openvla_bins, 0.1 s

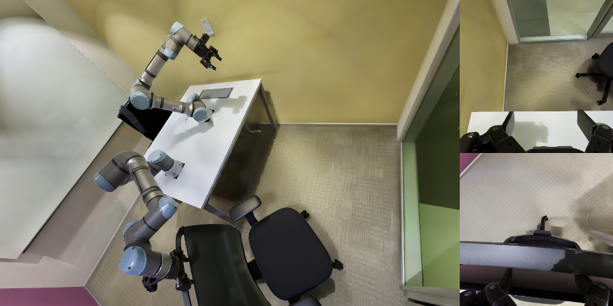R -165 505 781, 46 56 69, -39 -57 72, 87. L -71 -566 1173, 78 50 37, -37 85 -37, 87. Camera 970, -42 -52 -74

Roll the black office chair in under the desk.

132 126 127 127 127 126 255 128 128 128 128 128 128 255
